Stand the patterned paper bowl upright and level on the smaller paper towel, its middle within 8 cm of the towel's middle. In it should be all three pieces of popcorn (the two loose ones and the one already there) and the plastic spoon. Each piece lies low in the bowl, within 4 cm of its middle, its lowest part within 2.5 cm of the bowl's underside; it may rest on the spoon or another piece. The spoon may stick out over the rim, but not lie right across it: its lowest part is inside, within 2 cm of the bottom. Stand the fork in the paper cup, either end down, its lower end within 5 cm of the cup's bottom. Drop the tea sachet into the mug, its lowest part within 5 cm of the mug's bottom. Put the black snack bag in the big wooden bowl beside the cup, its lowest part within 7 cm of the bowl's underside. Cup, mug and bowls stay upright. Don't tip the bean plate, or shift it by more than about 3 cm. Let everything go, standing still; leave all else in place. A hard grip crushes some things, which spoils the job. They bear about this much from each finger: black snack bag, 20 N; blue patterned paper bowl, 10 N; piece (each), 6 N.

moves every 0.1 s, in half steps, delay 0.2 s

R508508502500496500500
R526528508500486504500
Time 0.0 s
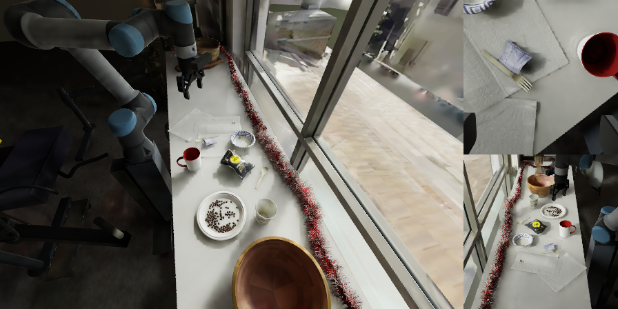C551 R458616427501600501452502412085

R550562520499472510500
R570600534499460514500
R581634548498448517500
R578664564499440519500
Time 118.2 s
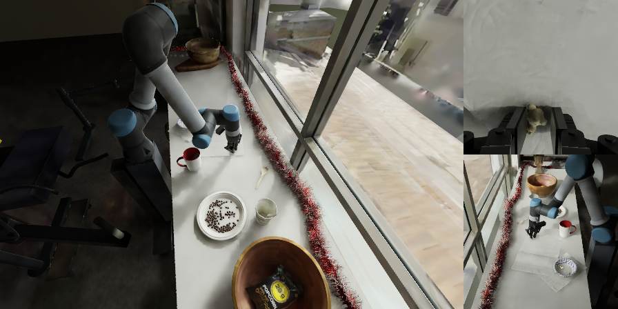C551 R502707425506599509561489578020

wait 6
R500500500500500500494
R500500500500500500494
R500500500500500500495
hold
hold
hold
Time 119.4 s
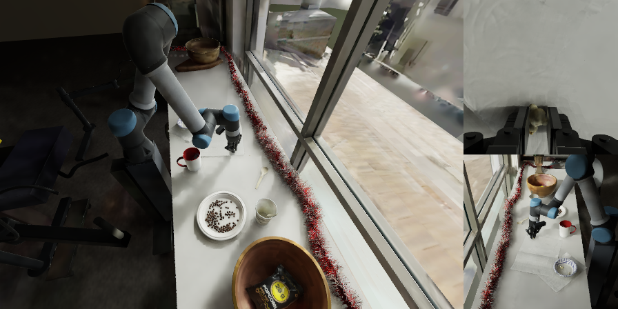C551 R502707425506599509561489578014

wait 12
R500488500
R500476500
R502466499
R502464499
R502464499
R503470498
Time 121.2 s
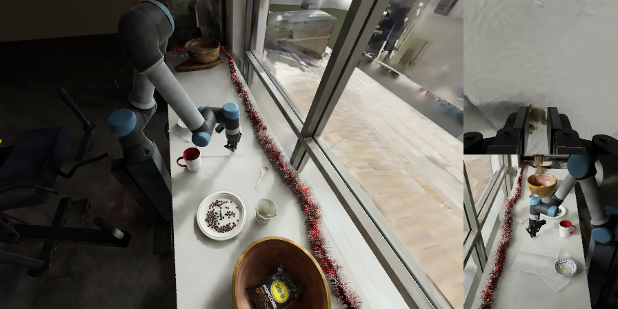C551 R502704426506599509561489578014

R503482498
R503492498
R503496498
R503496498
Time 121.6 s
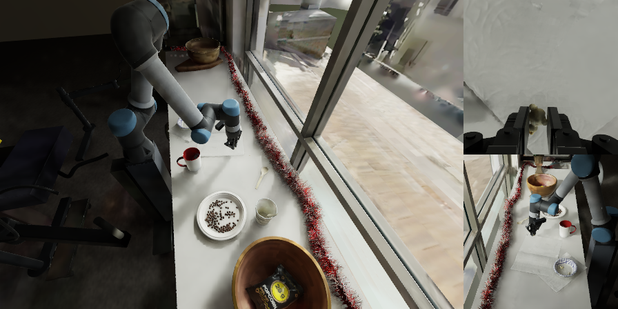C551 R502700425506599509561490578014

R503496498
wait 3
R489496520500494500500
R453488575500480500500
R399480645500458500500
R337476694500440500500
R285476708500428500500
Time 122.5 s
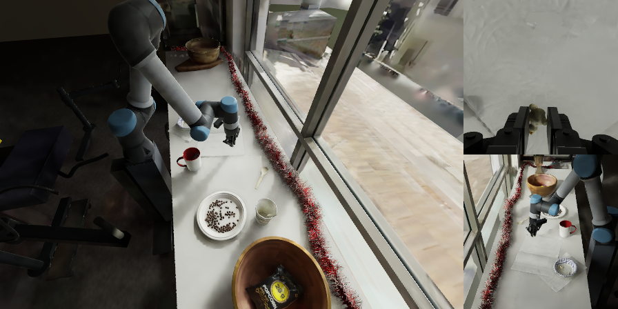C551 R498698433505599509555489583014

R345484632500452500500
R328488614500450500500
R305492597500444500500
R247492605498430501500
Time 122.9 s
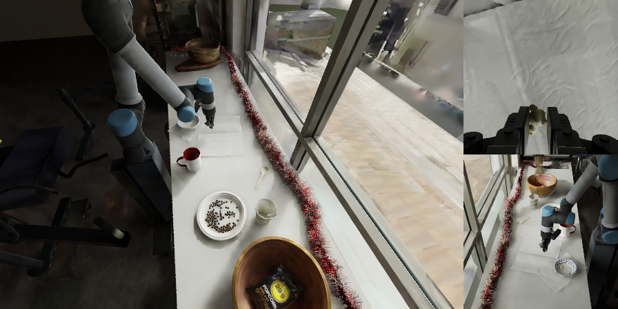C551 R467694463502599511522489597014

R293496561500444500500
R364500527500464500500
R436502509500482500500
R482502501
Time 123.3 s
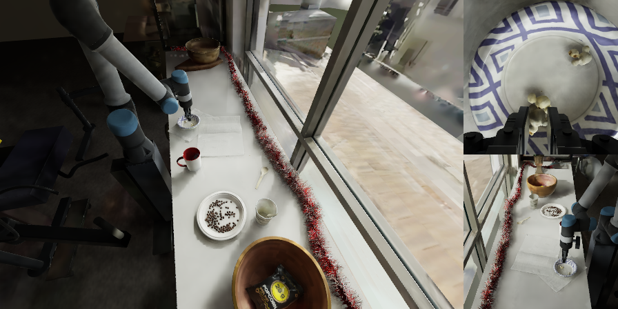C551 R430693479498599511487489599014

R495504499
R495504499
R495504499
R496502498
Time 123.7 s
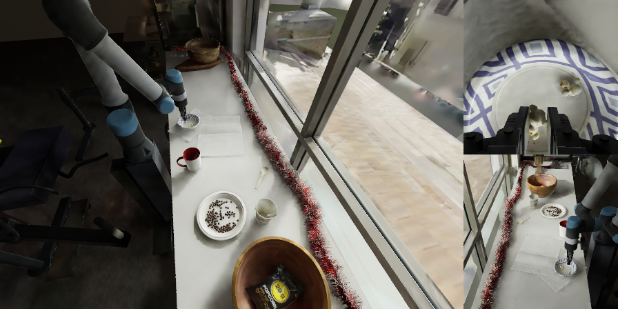C551 R426693479498599511482489598014

hold
hold
hold
hold
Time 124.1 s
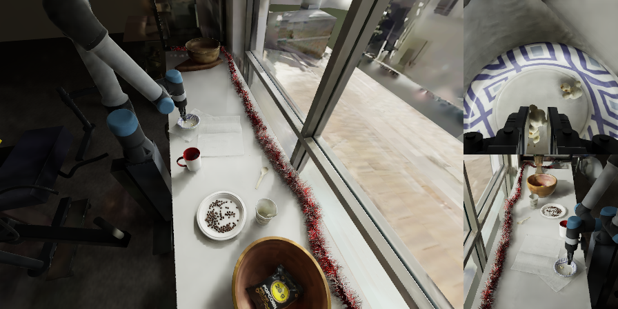C551 R425693479498599510482489598014

R500512500
R500524500
R501534497
R501534497
R501532497
R502530499
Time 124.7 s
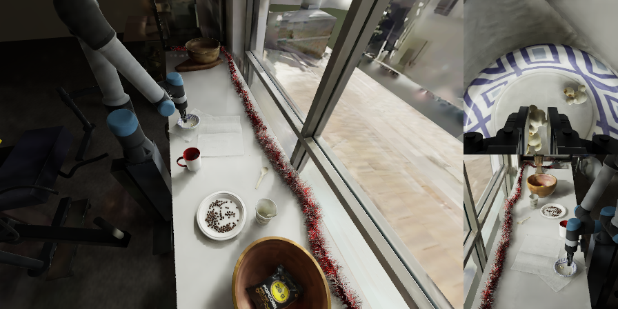C551 R425697479498599510482489598014

R502528499
R502518499
R502514499
R502512499
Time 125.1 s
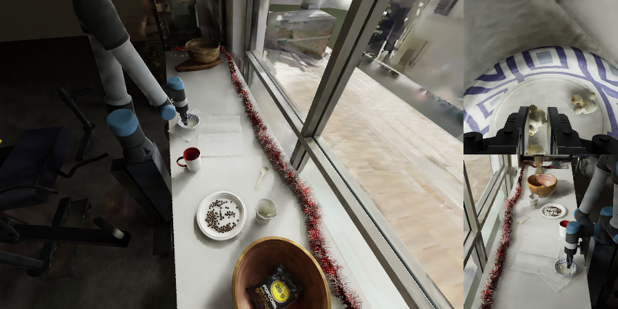C551 R425703479498599510482490598014

R502510499
R502504499
R502500499500500500509
R502500499500500500509
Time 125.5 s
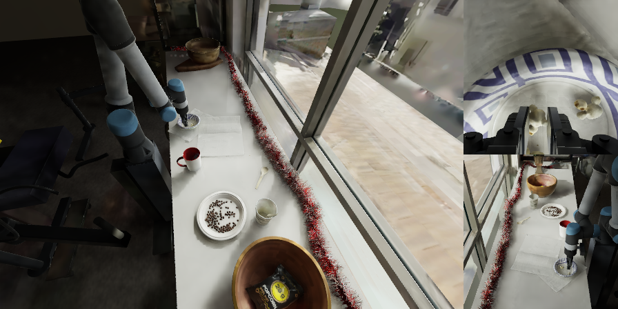C551 R425705479498599510482490598014

R502500499500500500508
hold
hold
hold
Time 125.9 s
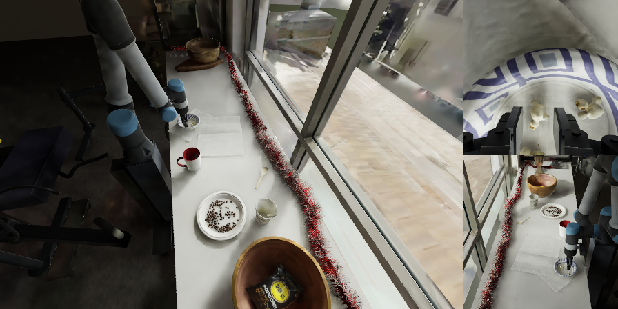C551 R425705478498599510482490598023

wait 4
R500488500
R500476500
R501466502
R503466501
R503476501
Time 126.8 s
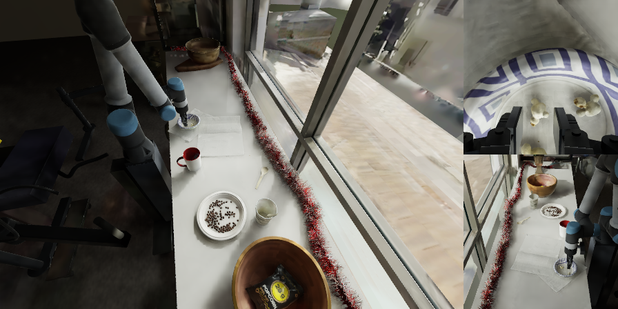C551 R425702478497599510482490598023

R501478502500500500505
R502476503500500500505
R502480503
R503490501
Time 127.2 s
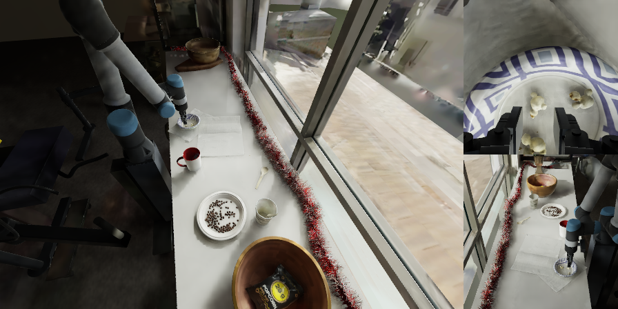C551 R425698478497599510482490598026

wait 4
R507498501500504500500
R530496499500514500500
R563496497498528501500
R599494492497544502500
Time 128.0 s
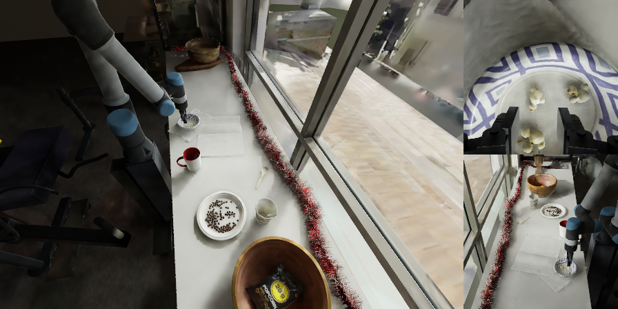C551 R426696478498599510483490598028

R630494481497558502500
R656494466498570504500
R677494447498578504500
R693494427496586505500
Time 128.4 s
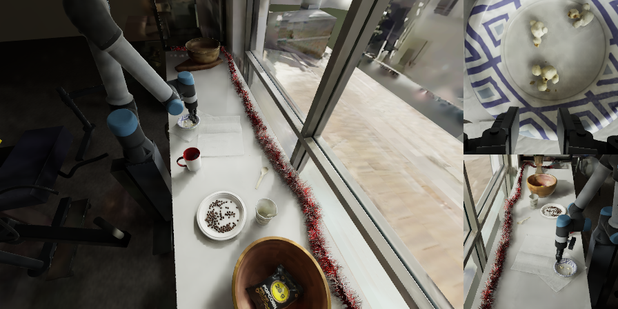C551 R444695476499600509511491599028

R701494404496592505500
R700498379496598505500
R698498355496600505500
R688500333496602505500
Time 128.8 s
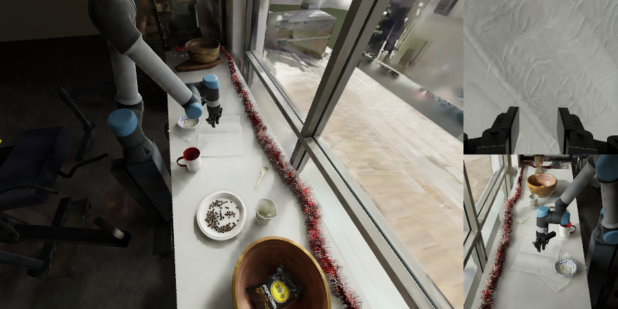C551 R479693462501600507561494579028

R672502317496600505500
R652504303498598504500
R630506299498592504500
R608506302498586504500
